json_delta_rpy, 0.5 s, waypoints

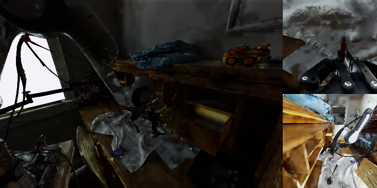R 614 83 45, 18 -10 -98, 49 87 0, 9. Camera 357 -394 490, 32 88 -35, 93 -36 -6

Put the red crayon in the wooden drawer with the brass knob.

{"arm": {"position": {"x": -6.4, "y": -3.5, "z": 17.8}, "rotation": {"roll": 0.2, "pitch": 0.2, "yaw": 0.2}, "grip": 0.00}}
